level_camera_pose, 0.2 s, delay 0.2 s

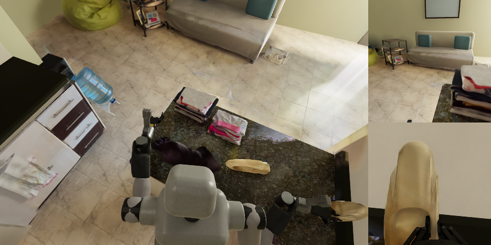R 764 997 102, 95 2 -32, -32 -5 -95, 9. L -157 961 682, 16 26 95, 99 -1 -16, 70. Camera 1135, 2 84 54, 100 -2 0
R691749275595502468468495405009 L461740420516526595599499484070

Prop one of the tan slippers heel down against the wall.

R693750275595502468468495405000
